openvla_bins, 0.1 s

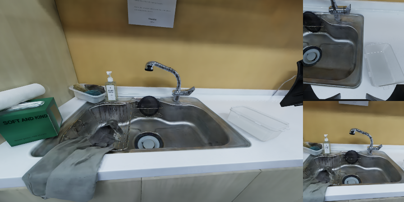R 403 7 272, -16 28 95, 98 -3 17, 49. Camera 311, 5 -90 -43

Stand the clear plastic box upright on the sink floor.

133 130 137 129 125 127 169
